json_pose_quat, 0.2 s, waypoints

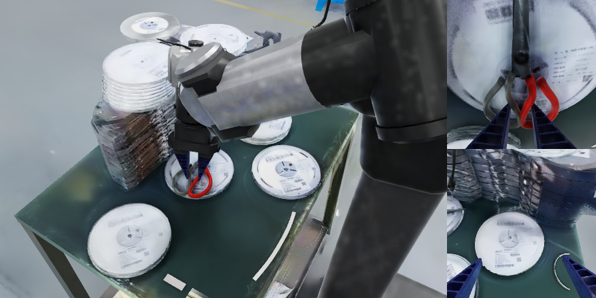R 243 -229 147, 81 10 -58, 14 -99 3, 103. L 370 98 30, -8 23 -97, -95 -31 0, 28. Camera -21 601 733, 37 -61 -70, -86 -51 -1
{"right": {"position": [0.243, -0.229, 0.147], "rotation": [0.021, -0.885, -0.071, -0.460], "gripper": 0.103}, "left": {"position": [0.370, 0.098, 0.030], "rotation": [0.072, -0.803, 0.582, 0.100], "gripper": 0.028}}

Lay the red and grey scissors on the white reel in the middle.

{"left": {"position": [0.370, 0.097, 0.029], "rotation": [0.073, -0.803, 0.583, 0.100], "gripper": 0.045}}
